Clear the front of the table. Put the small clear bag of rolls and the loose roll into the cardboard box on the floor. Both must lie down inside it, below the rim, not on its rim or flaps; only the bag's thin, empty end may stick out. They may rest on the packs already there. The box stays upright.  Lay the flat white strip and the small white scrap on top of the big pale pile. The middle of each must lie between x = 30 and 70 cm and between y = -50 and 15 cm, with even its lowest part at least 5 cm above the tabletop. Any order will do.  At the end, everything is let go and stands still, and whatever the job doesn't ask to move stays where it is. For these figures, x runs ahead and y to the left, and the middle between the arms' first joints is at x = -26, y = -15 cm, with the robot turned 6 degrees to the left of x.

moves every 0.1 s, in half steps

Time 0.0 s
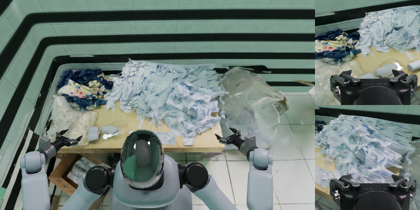C558 R600768368468558575592503538102e597729225 L378768367529557577593502463102e384738226

L506506504498506504500
L511512511496512506500
L525526523491526514500e444438535
L534540532487538519500e423424558
L544554540485546523500
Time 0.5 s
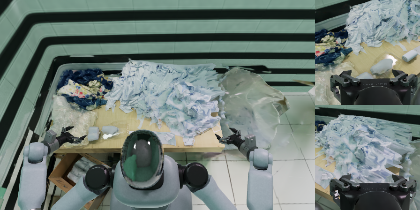C558 R600768368468558575592503538102e597729225 L384773372538565565582509443102e373729236

L546560546485548525500
L550564547483548525500
L548562545483550523500
L542560540483550523500
L536560538483548525500
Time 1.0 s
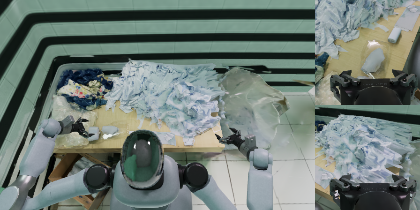C558 R600768368468558575592503538102e597729225 L396788383544582536546514412102e355720267

L534560536482546531500
L532560534482542535500
L530558530480534539500
L527556529480530545500
L527554523482526543500
